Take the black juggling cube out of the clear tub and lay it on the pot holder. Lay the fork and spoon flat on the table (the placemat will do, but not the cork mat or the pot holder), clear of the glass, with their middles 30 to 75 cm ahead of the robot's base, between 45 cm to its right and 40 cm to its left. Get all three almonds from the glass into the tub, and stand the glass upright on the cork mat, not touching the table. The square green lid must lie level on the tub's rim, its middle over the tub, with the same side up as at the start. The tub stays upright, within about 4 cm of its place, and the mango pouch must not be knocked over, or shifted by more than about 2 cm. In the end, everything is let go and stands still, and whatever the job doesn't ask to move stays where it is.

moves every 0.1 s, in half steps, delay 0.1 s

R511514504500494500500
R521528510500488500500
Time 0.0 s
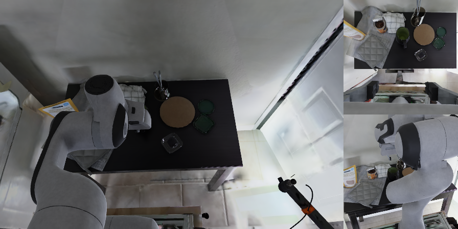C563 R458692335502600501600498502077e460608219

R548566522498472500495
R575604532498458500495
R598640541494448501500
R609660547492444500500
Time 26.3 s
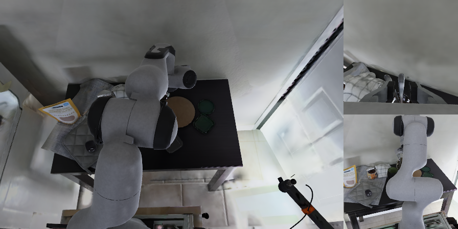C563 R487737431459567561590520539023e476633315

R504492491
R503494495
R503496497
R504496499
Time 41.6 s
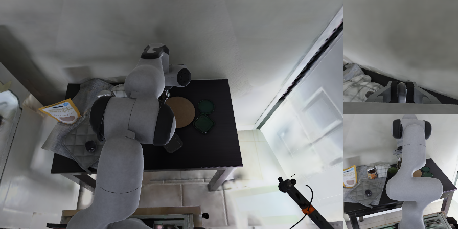C563 R483743437461569561591519536013e475640319

R499504504
R499504504
R499504504
R499504504
R499502504
R498502502
hold
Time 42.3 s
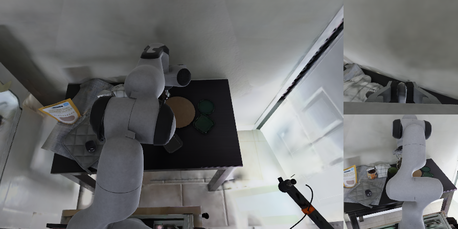C563 R483743437461569561591519536013e475640320

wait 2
R500490500
R500478500
R500442502
R500406502
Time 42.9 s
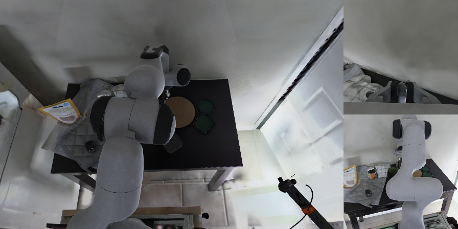C563 R483743437461569561591519536013e474639319

R501362504
R498330502
R492336481499494496500
R484356458496488491500
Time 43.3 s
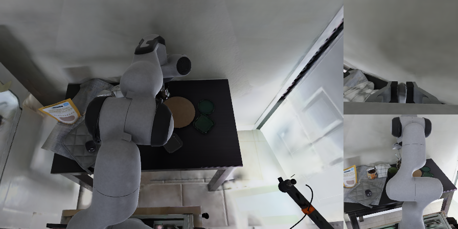C563 R483728442461569561591519536013e473635316

R466430403487474478500
R449494356480462468500
R436540320477454460500
R430560303475448454500
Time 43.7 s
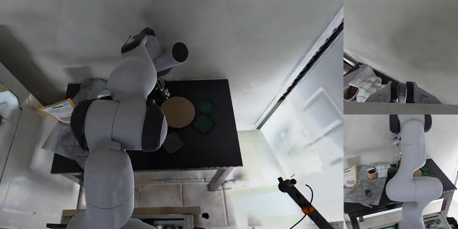C563 R478718435462576552587511547013e469626309

R431560296477444452500
R435554295478444450500
R437548297481442451500
R440546298481442451500
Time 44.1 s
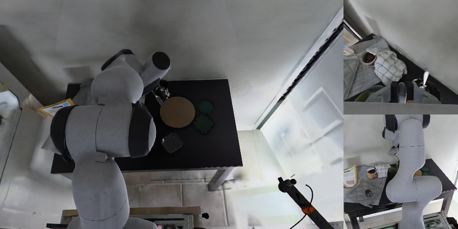C563 R466731411470591530572501569013e463619302

R442546300481444453500
R442546302481446453500
R442546302482446455500
R441546304482446455500
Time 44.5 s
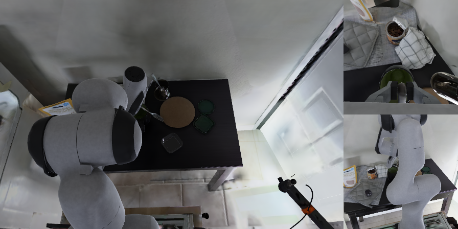C563 R456742386489599512547494588013e456614296

R442546310480448459500
R443548314481450461500
R454552342485458469500
R464558369488466476500
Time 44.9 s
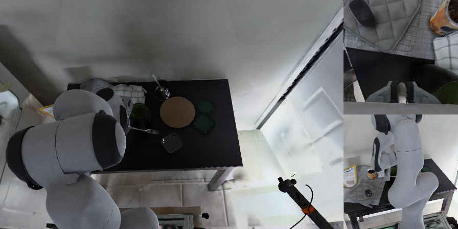C563 R446752362512599501519497598013e449612292

R481568410493480485500
R495582444496488493500
R507592470497496497500
R514598482
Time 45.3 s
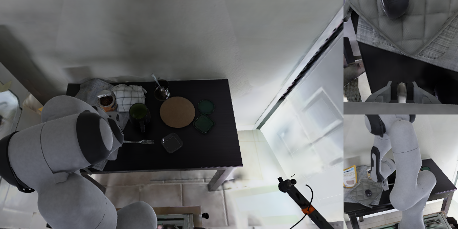C563 R440761349520598499506500600013e442615293

R516580490
R511558495
R508534498
R505516497
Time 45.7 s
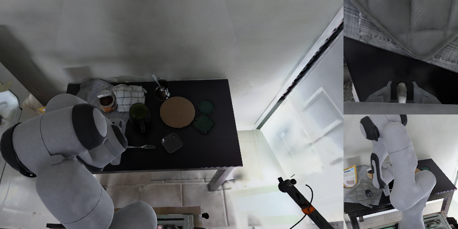C563 R441773348521598498506501600013e436622302

R503504495
R503500493
R502498491
R504498491
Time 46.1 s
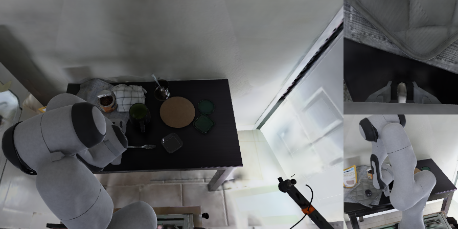C563 R441774349522598498505500600013e435624303

R504500489
R504500489
R504500489
R504500489
R504498491
R505498493
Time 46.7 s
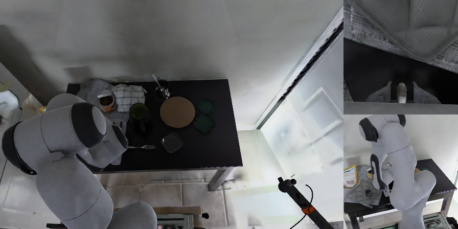C563 R441775348521598498506500600013e435624303

R503498497
R502496500
R502496500
hold
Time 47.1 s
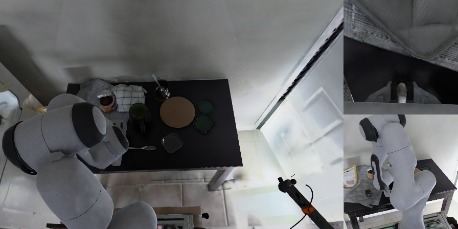C563 R442775347521598498506500600013e436624303

hold
R500496500
R498496500
R498496500
R498496500
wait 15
R502500500500500500524
R502500500500500500524
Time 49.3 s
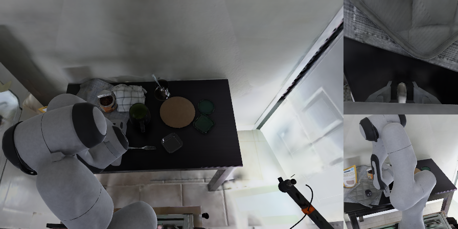C563 R442774347521598498507500600018e436624303

R502500500500500500516
hold
hold
hold
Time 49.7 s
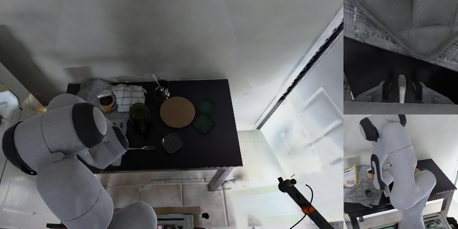C563 R442774347521598498507500600036e436623303

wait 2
R500488500
R500478500
R498444500
R498414500
R496378501
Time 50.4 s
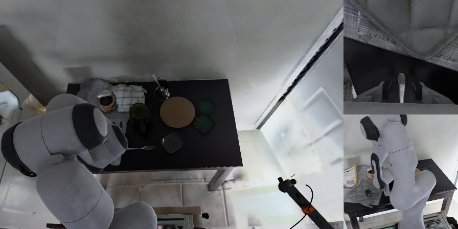C563 R441771348521598498507500600036e438621300

R495354497
R507338515507506511500
R522332532516512523500
R539344553520520532505
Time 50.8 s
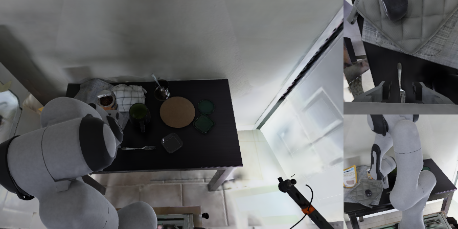C563 R441752350519598499509499600036e447610286

R550360567521524538505
R560392585523528540500
R564418602523530540500
R571446623525530539500
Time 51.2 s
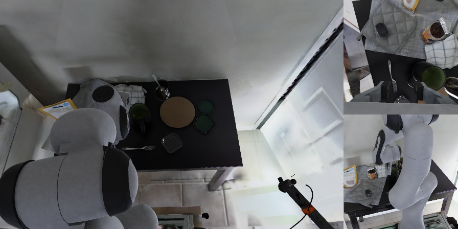C563 R448731360500600509523491597039e458603271

R577466647527530539500
R582484662527532537500
R589500675524532533500
R590512680522532532500
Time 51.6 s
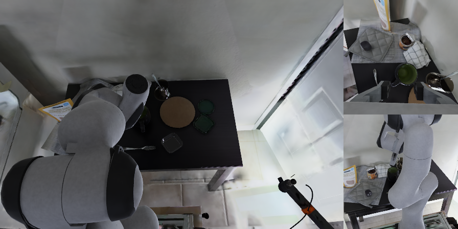C563 R460720377477594526541485590039e460604272

R587518685520530534500
R583524686521530536500
R581526685521530536500
R564542666517524531500
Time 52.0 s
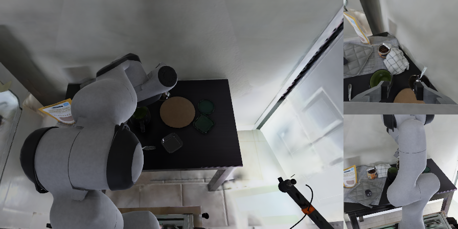C563 R473717399465583543559484579039e460609287

R548558647514520526500
R521578612507512515500
R499592586504508507500
R488592562
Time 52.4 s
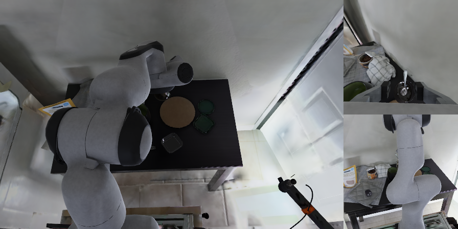C563 R482720415459575552569487572039e462617300

R482584549
R489568540
R495554534
R500542529
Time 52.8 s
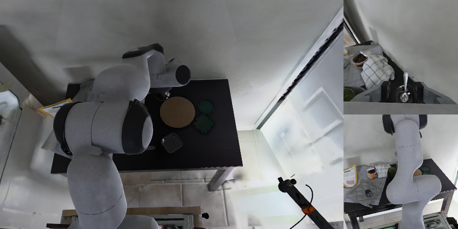C563 R479728420458574552569488572039e462622307

R503536524
R503534522
R503534522
R501534520
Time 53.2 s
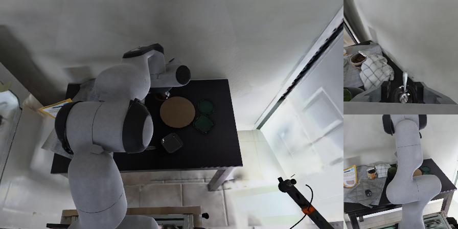C563 R479729420458574553569488571039e462623308

R501534520
R500532518
R501528514
R502516508
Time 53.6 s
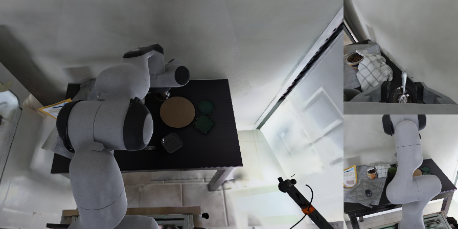C563 R479732422459574553570488571039e462625310

R503504503
R502494500
R500490498
R499490496
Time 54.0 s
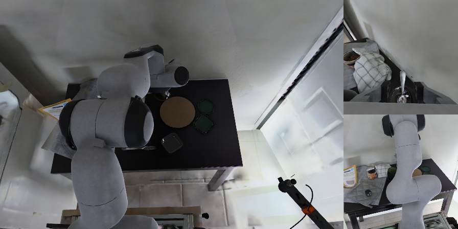C563 R479734424460575553570487571039e462627312

R499492494
R498494492
R498494492
R498494492
R498494492
R498494492
R498494492
R498496492
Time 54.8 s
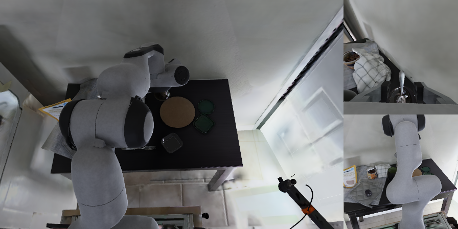C563 R480733424460574553570487570039e462627312

R498498492
R499500494
hold
hold
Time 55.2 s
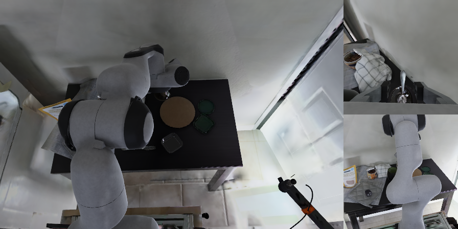C563 R479733423460574553570487570039e462626311

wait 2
R494508510498504500500
R491514514496508501500
R485524524492516500500
R481536535489522498500
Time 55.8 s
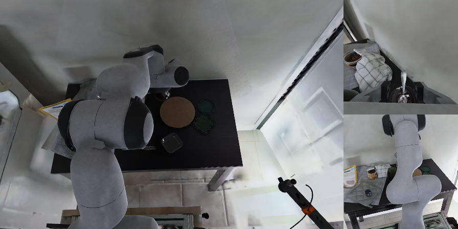C563 R479733423460574553570488570039e461626311

R480544539489520498500
R481550543491516498500
R488550546494512499500
R494548545496510499500
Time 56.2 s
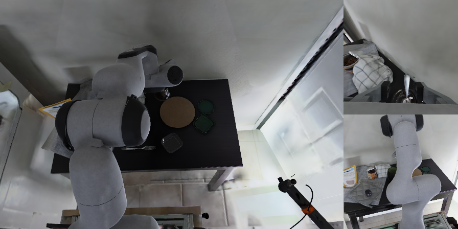C563 R475736424463576553574490566039e460628312

R499542541498508500500
R499536539498508500500
R500530535498506500500
R499526533500506500500
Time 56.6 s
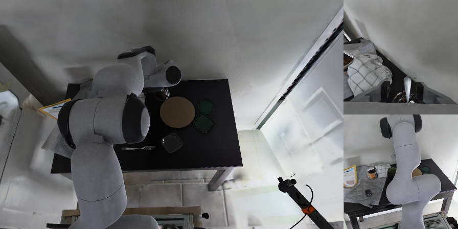C563 R474739427464577553575490566039e459631315

R501522531500506500500
R502520528498508500500
R504520526498506498500
R503520524498506498500
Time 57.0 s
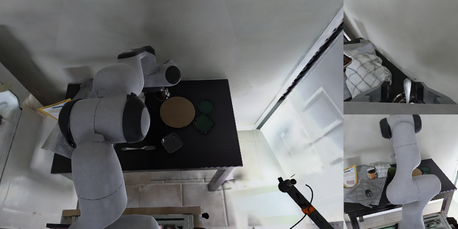C563 R474740427464577553575490566039e459632316

R503520524498506498495
R503518522498506500495
R500514518500504500495
R498508511500502500495
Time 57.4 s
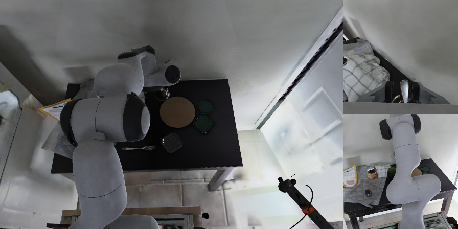C563 R475742430465577553576491564031e459634317

R499500504500500500495
R498494500500500500495
R499492496500500500495
R501494494500500500495
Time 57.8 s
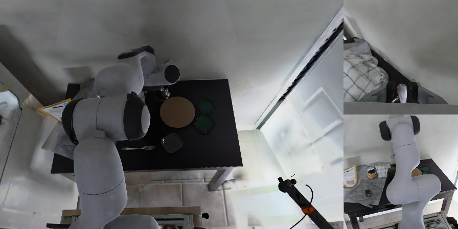C563 R474743431465577553577491563019e458636319

R501496494500500500495
R500496492500500500495
R500496492500500500495
R500496492500500500495
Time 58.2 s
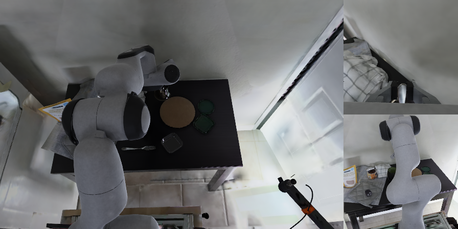C563 R475743431466577554577490563013e458636319

R500496492500500500495
R500496492500500500508
R500496492
R500496492
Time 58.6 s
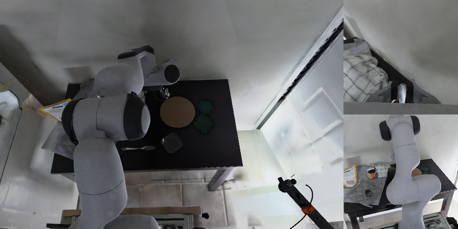C563 R475743431466577554577490563013e458636319

R499496494
R499496496
hold
hold
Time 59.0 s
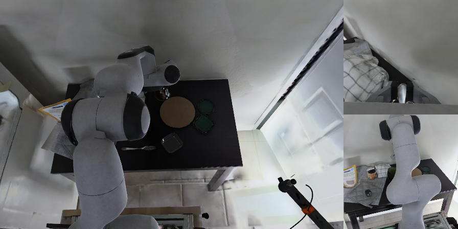C563 R475743430466577553577491563013e458635318

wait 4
R500488502
R500476502
R500440502
R498410502
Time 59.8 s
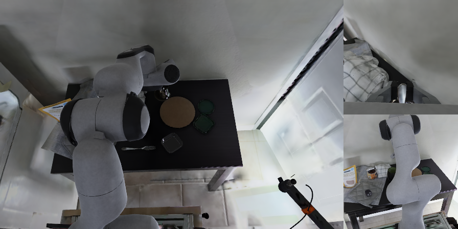C563 R475741431466577554577490563013e458634317

R494376499
R489352498
R481364478491496498500
R476388458488492494500
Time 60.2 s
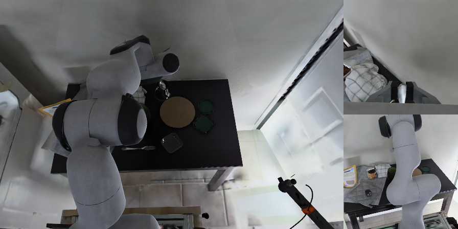C563 R474723433467576556577487563013e457627311

R463458408479484480500
R453520367470478468500
R446564336464472459500
R443582324465472455500
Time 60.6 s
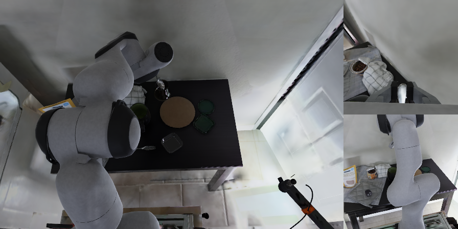C563 R470714422471584547569485571013e455618301

R443580322467470452500
R443574324468470452500
R446568326470470451500
R446564328471470453500
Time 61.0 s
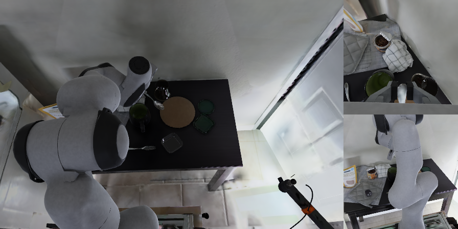C563 R461728397488596527552483584013e450612292

R447564330473470453500
R447564332473470455500
R448564335475468454500
R449564339475468454500
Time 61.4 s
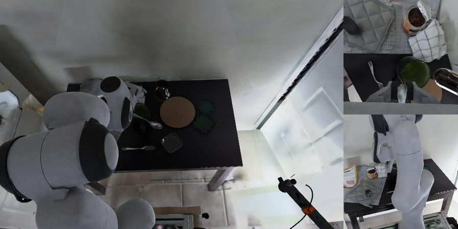C563 R453739371511599510533487594013e446609284

R450564345475470454500
R454564351473472455500
R464566379479476460500
R475572409484480465500
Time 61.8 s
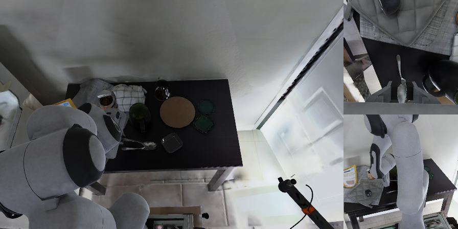C563 R443750345530595499514496599013e441608280

R493584452491486471500
R507600484497492476500
R512606509500496482500
R515612519503498485500
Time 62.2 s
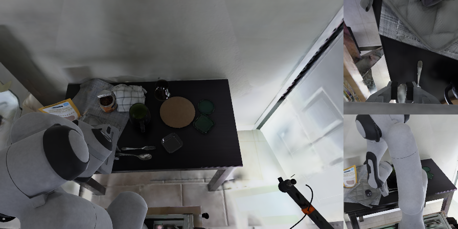C563 R440759333539592496506502600013e432612281

R513594528504500489500
R511576528504502491500
R506554527503502493500
R501538524503502493500
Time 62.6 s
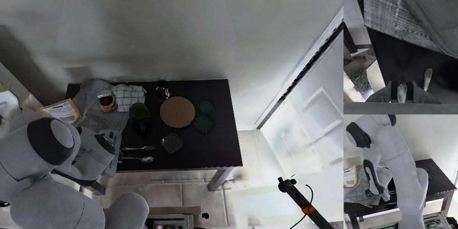C563 R441770333542591496505502600013e422620288

R499528523
R499522521
R500522518
R502522516
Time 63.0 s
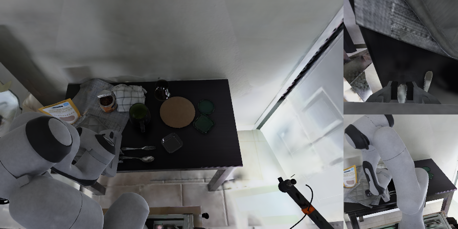C563 R441771334543590497504501600013e420622290

R502522516
R502520516
R503518512
R502512508
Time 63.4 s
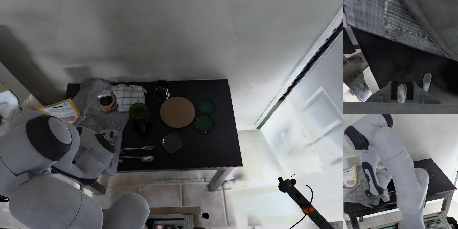C563 R441773335543590497506501600013e419624291

R501504504
hold
R498492498
R499492496
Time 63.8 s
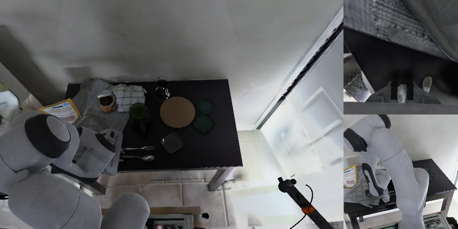C563 R442775336545589497506500600013e417626293

R499492496
R499492496
R499492496
R499492496
R499492496
R499492496
R499492496
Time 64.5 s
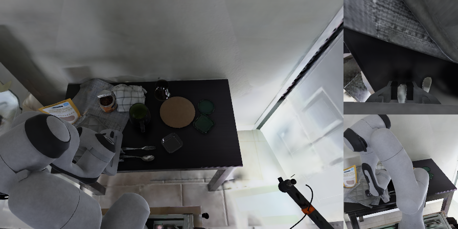C563 R441775337545589497506500600013e417626293

R501492496
R501494496
R502496498
hold
